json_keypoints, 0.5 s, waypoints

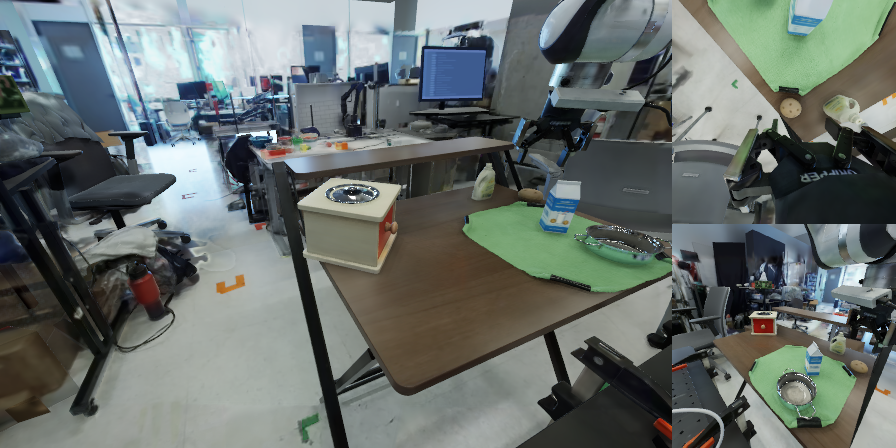R 710 -240 100, 12 -1 -99, 56 83 6, 84. Camera 260 448 288, 84 -29 -46, -34 -94 -3
{"arm": {"points": [695.6, -238.9, 219.1, 681.1, -283.1, 96.9, 739.2, -197.2, 103.1]}}

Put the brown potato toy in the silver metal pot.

{"arm": {"points": [704.1, -248.6, 133.7, 682.9, -293.8, 12.8, 747.0, -211.6, 15.8]}}
